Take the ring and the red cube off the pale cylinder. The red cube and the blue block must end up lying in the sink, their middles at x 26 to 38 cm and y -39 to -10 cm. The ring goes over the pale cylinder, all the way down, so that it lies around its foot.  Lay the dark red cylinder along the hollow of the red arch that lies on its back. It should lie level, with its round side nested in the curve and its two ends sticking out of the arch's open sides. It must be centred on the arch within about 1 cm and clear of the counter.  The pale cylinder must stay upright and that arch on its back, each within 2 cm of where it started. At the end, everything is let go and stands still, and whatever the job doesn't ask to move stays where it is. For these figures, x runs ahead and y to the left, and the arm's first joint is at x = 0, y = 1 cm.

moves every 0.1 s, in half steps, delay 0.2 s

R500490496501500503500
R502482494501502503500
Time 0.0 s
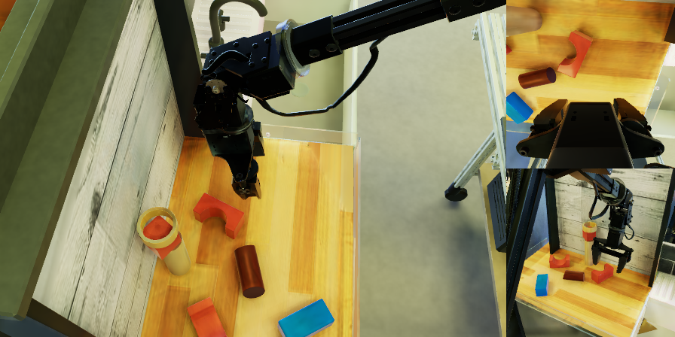C561 R501627319516598490494491401052

R494460467503504514500
R484442439506504526500
R470432421508502533500
R459428416508500538500
R445432428508502538500
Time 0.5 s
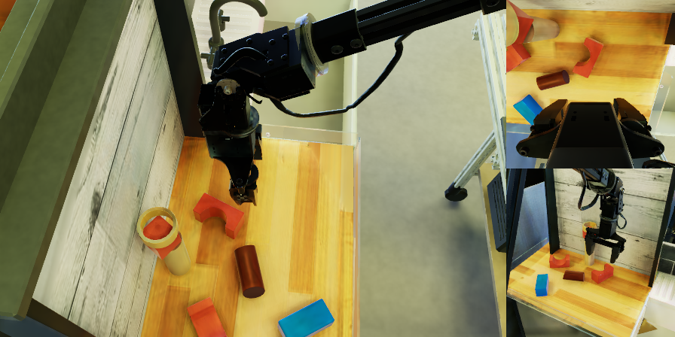C561 R498618310501600493492493401052

R436434439508502538500
R442460457509502532500
R454482470508502523500
R456494482508504523500
R455498488507506525500
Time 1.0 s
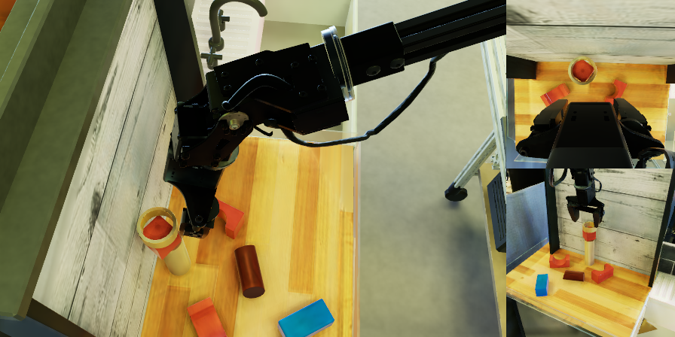C561 R484604297468595501492498400052

R474504494503504514500
R487518501
R490528509
R493532512502506496500
R495530513502506496500
